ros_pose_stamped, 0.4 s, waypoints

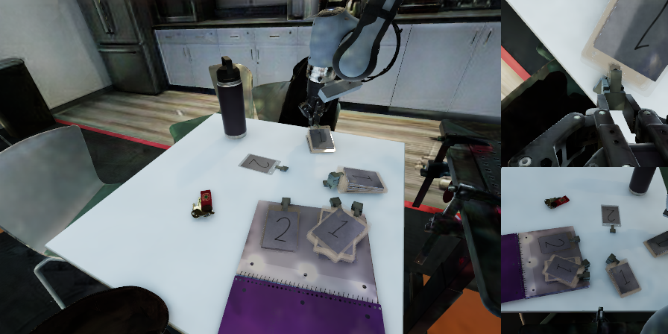R 552 -261 50, 6 -16 -99, 64 77 -8, 21. Camera 403 541 467, 37 -70 -61, -91 -42 -7
pose: {position: {x: 0.5523, y: -0.2610, z: 0.0501}, orientation: {x: 0.336, y: 0.938, z: -0.064, w: 0.056}}
gripper: {position: 0.0206}

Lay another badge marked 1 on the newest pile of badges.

pose: {position: {x: 0.5521, y: -0.2609, z: 0.0503}, orientation: {x: 0.337, y: 0.938, z: -0.064, w: 0.054}}
gripper: {position: 0.0358}
